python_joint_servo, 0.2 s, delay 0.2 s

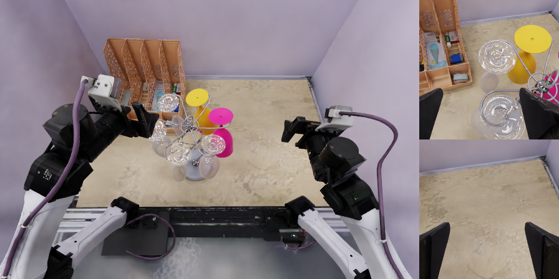R joints 24 28 49 -28 27 10, 230 -277 335, 99 -6 -12, -7 -99 -11, 89. L joints -24 45 73 -41 -2 -9, 231 201 397, 90 -37 -23, -35 -93 13, 89. Camera -112 11 856, 48 -1 -87, -1 -100 0
right.servo_j([0.417, 0.497, 0.854, -0.485, 0.469, 0.180])
right.gripper.move(0.089)
left.servo_j([-0.420, 0.783, 1.271, -0.710, -0.035, -0.151])
left.gripper.move(0.089)

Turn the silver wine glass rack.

left.servo_j([-0.607, 0.934, 1.456, -0.836, 0.061, -0.019])
